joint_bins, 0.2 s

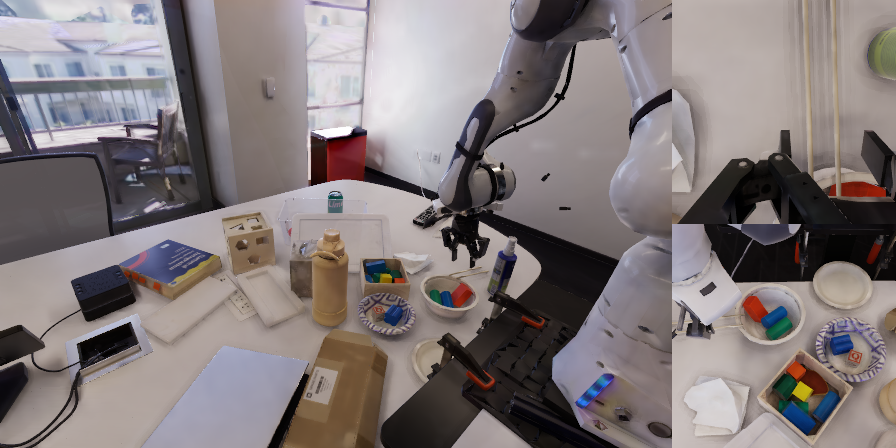R joints -28 40 -8 -128 -9 162 -115, 387 -305 90, -14 -6 -99, -99 4 14, 55. Camera 38 530 647, 65 -59 -48, -66 -75 2

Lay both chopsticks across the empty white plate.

128 128 128 128 128 128 128 160
